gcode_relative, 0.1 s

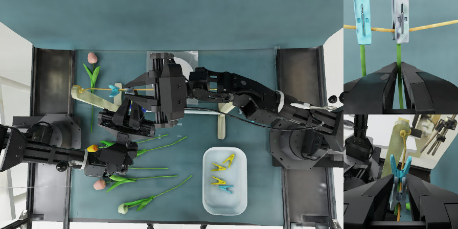R 110 89 467, 1 96 -27, 96 6 27, 12. L 116 100 381, 89 -22 41, -23 -97 -3, 2. Camera 7 -20 975, 10 4 -99, 1 -100 -3

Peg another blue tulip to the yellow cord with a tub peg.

T1 G91 G1 X0.0 Y0.0 Z0.0 A0.0 B0.0 C0.0 S25.5
T2 G91 G1 X0.4 Y0.1 Z-0.2 A0.0 B0.0 C0.0 S0.0
